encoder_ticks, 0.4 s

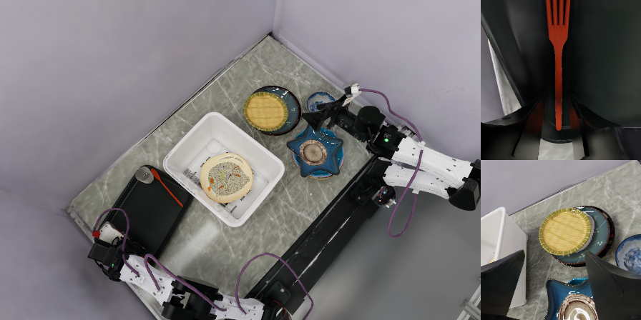R joints 8 48 32 5 9 27, 326 -271 233, 98 -1 -19, -9 -91 -41, 86. L joints 23 132 104 -40 8 18, 470 490 20, 40 1 -92, 4 -100 1, 32. Camera 188 232 1119, 21 -22 -95, -72 -69 0
2136,2594,2412,2102,2147,2352,86,2312,3547,3235,1589,2139,2257,32

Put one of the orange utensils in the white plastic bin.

2136,2594,2412,2102,2147,2352,86,2313,3542,3233,1586,2139,2258,0
